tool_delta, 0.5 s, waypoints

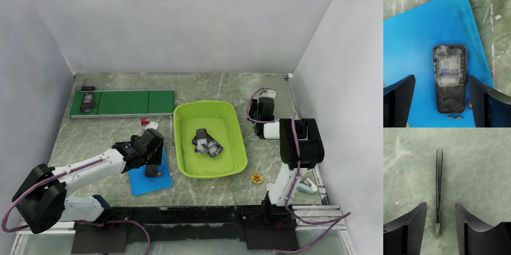R 325 903 651, 15 49 86, 98 0 -17, 35. L -148 873 413, 3 78 62, 100 3 -9, 67. Camera 942, 2 85 53, 100 -2 0

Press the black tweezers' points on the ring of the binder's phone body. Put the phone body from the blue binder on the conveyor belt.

R510500502501505499499 L502497501503501500501
